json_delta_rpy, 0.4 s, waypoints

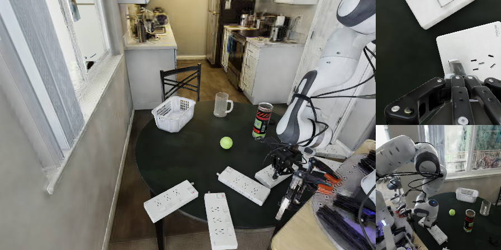R 320 -61 40, 2 24 -97, 94 -32 -6, 0. Camera 56 644 738, 66 -51 -55, -60 -80 1

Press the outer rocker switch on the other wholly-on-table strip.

{"arm": {"position": {"x": 2.2, "y": -0.1, "z": 22.2}, "rotation": {"roll": -0.8, "pitch": 0.0, "yaw": 2.8}}}
